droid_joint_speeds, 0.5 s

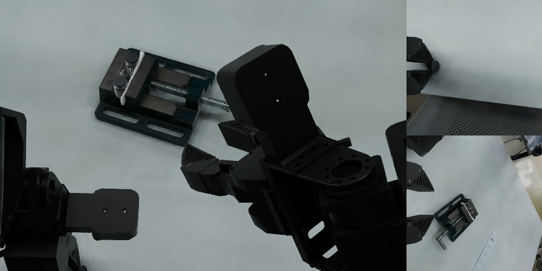R joints -64 -50 57 -128 -116 52 -51, 445 -18 227, 52 47 -71, 67 -74 0, 38. L joints -89 46 -103 -122 52 76 -26, 353 160 14, 1 0 -100, -100 -8 -1, 11. Camera 165 -36 772, 47 5 -88, 10 -99 0

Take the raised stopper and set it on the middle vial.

[0.00, 0.00, 0.00, 0.00, 0.00, 0.00, 0.00, 0.64, -0.03, 0.16, 0.11, -0.13, 0.09, -0.02, 0.03, 1.00]
